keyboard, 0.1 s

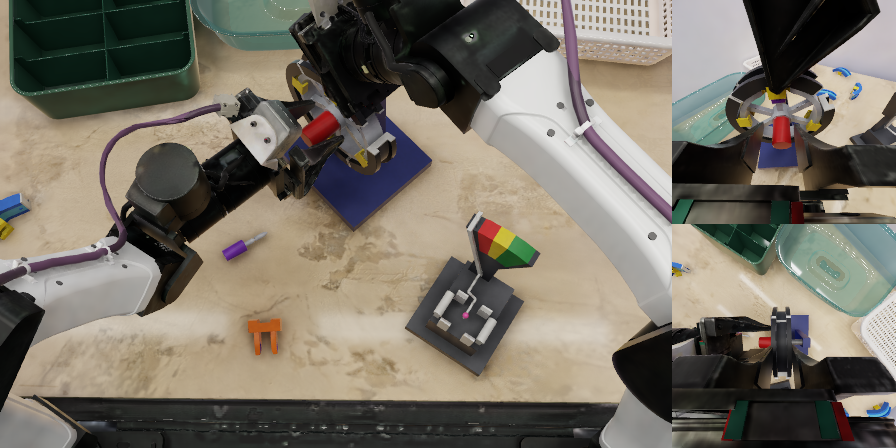R -1 614 374, -45 74 50, 74 0 67, 30. L -24 685 360, 77 0 64, 64 10 -76, 48. Camera 848, -1 94 33, 100 1 0

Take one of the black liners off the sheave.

R> x14
